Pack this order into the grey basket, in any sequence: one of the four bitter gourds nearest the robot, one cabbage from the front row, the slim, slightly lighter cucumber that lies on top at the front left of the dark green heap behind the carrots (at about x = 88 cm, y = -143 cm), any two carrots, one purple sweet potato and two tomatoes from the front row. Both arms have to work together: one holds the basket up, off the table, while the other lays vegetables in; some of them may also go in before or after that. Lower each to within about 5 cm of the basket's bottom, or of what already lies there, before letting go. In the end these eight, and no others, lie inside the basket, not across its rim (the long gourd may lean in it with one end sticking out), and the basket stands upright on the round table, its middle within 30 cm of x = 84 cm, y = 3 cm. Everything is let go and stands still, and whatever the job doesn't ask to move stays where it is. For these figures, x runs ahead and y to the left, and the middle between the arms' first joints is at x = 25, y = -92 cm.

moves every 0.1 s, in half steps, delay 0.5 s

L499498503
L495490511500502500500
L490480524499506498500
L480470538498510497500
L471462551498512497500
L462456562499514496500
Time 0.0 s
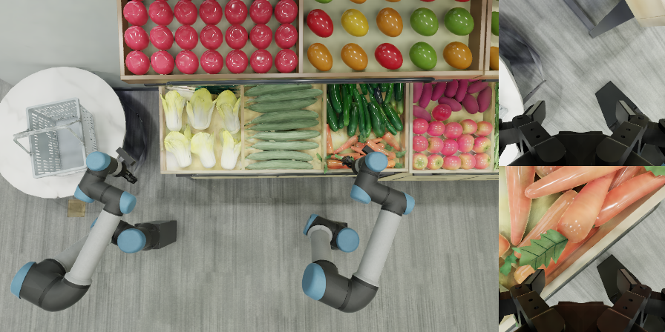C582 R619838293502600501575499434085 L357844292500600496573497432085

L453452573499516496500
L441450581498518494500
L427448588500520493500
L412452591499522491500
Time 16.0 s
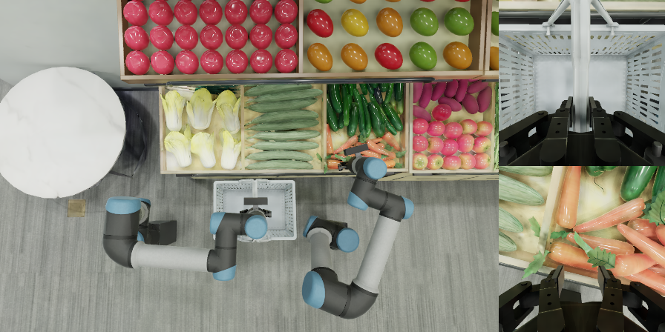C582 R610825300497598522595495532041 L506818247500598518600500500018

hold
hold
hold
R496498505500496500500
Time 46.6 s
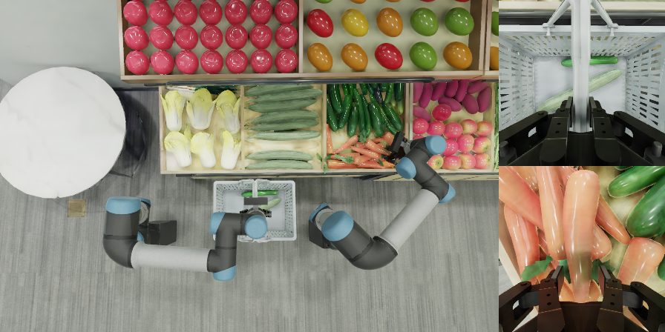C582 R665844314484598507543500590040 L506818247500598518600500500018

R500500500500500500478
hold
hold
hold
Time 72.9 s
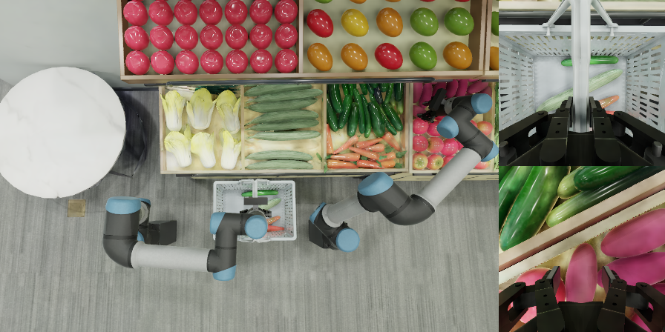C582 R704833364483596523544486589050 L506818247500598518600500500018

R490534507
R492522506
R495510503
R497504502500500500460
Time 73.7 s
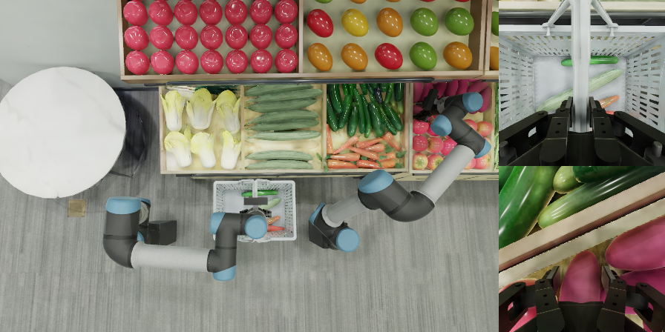C582 R702841367481596521541488590050 L506818247500598518600500500018

R496502501500500500461
R496502501
R496502501
R496502501
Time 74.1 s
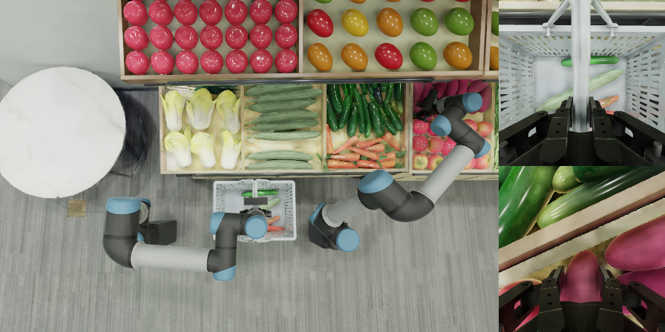C582 R702841367482596521541488590039 L506818247500598518600500500018

R496502501
R499484498
R501466494
R507438481503500501490
R512420471506502498490
R513412458511504495490
R511416452516506494490
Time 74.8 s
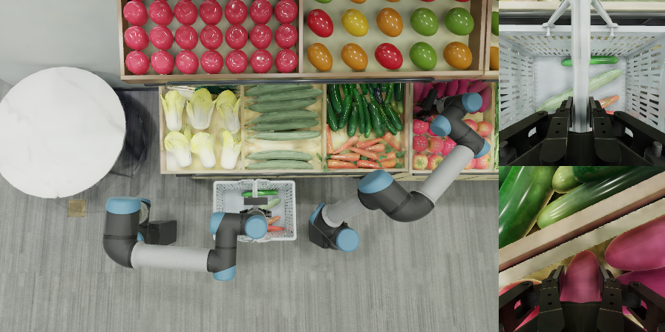C582 R702841367482596521541488590039 L506818247500598518600500500018

R506436455516506494490
R504452466511504495490
R502476484505502497490
R502486492
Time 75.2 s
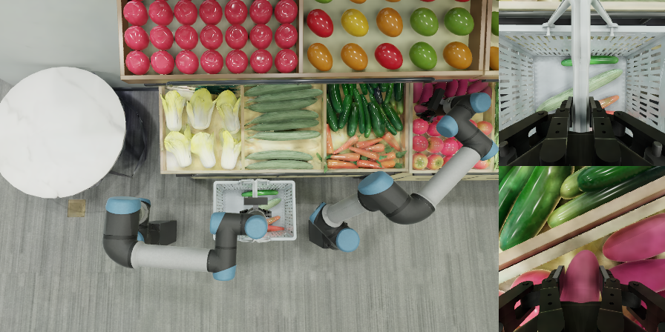C582 R704829363483595524542485589039 L506818247500598518600500500018

R501496497
R501496497
R501496497
R501496497
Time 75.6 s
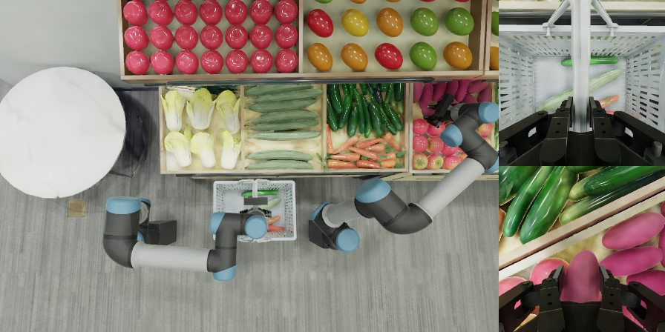C582 R705820356486594531544477587039 L506818247500598518600500500018

hold
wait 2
R482496505501498502490
R430488514501490502490
R353478522502480503490
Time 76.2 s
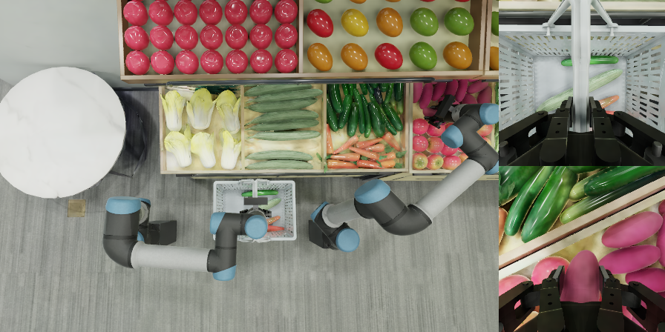C582 R705820356487594532544477587039 L506818247500598518600500500018

R272468523503470505490
R207462509504462507490
R295474500503474505490
R269478475503468505490
R220478442503460508490
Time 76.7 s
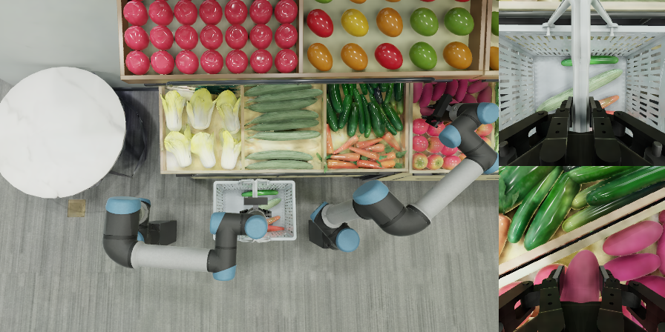C582 R694818358484593532539477589039 L506818247500598518600500500018

R251480445504464507490
R252482414503464508490
R227490370502456511490
R261492381501462509490
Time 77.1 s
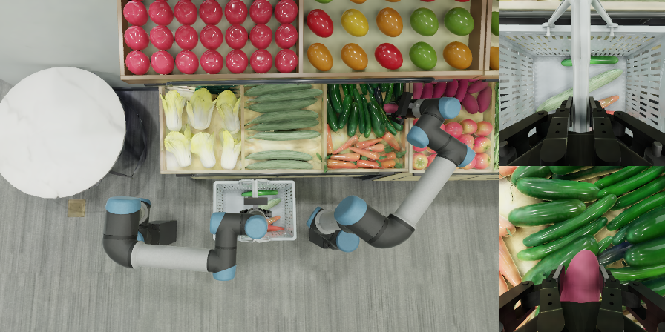C582 R654813359475592530524475594039 L506818247500598518600500500018

R284500354501462509490
R283506313501456509490
R311506333500460507490
R348510325500464507490
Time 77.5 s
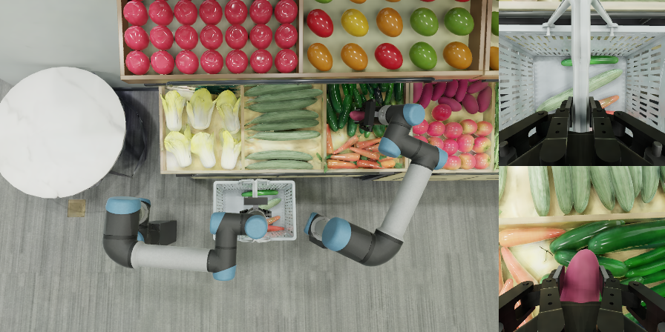C582 R601809342463590524499474597039 L506818247500598518600500500018

R361520300498462508490
R379518323498466508490
R412520337497468507490
R427524334497468507490
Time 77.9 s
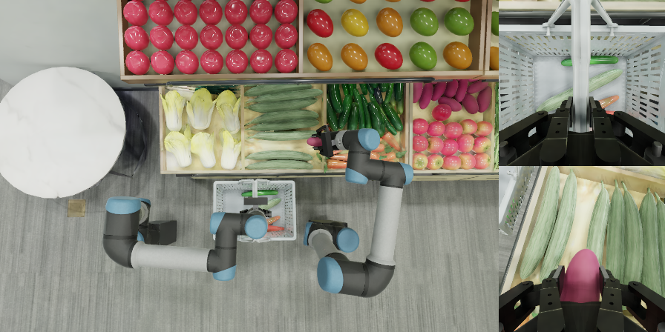C582 R561809312453587513475472593039 L506818247500598518600500500018

R422532294497462507490
R452526347498472504490
R477518405497484502490
R491508458498492501490
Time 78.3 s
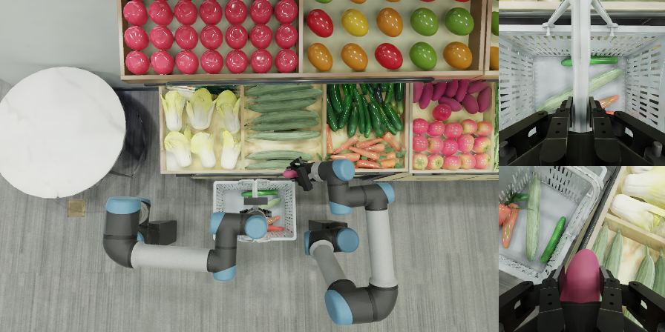C582 R543812284448585503460472587039 L506818247500598518600500500018

R497504488
R498502497
hold
hold
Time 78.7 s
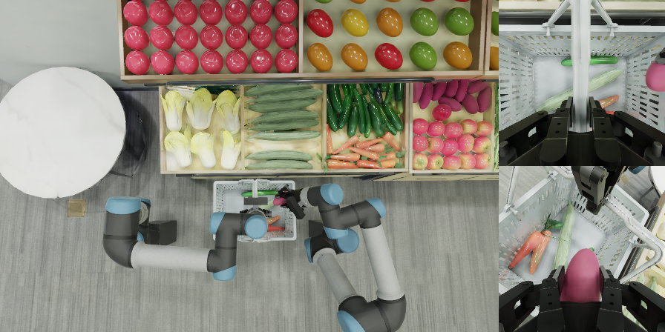C582 R532817254445583492444471578039 L506818247500598518600500500018

hold
R491524501493502497490
R473588503482506491490
R453672495465512480490
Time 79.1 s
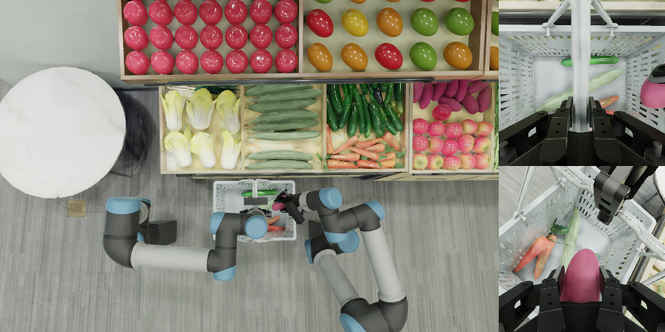C582 R532817252445583491444471577039 L506818247500598518600500500018

R444736467456516470490
R454754435455518462490
R473726417464516464490
R491656429476512475490
R499572462489506488490
R501518490
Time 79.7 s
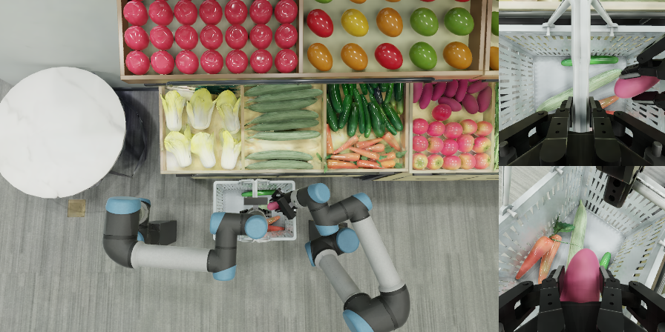C582 R525843251453586479447491584039 L506818247500598518600500500018

hold
hold
hold
R500500500500500500516
